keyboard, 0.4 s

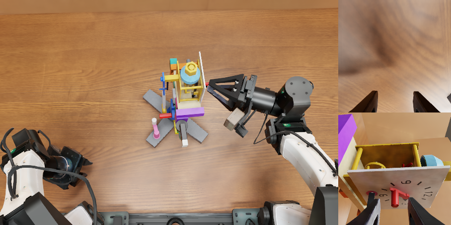R 111 644 300, -95 1 31, 1 -100 6, 30. L -245 862 133, 40 91 11, 39 -28 88, 36. Camera 913, 0 94 34, 100 0 0

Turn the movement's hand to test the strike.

R> a9 w2
